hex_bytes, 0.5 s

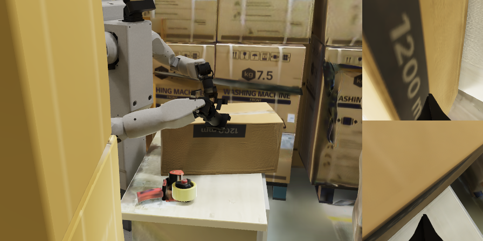R 195 625 1608, 52 65 54, 79 -14 -59, 0. L 171 633 1956, 24 82 -52, 3 53 85, 0. Camera 865, 0 34 94, 100 0 0

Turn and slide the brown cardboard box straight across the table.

89274F88F802802804FFF7F86E38A67FA7FC7F9FFF
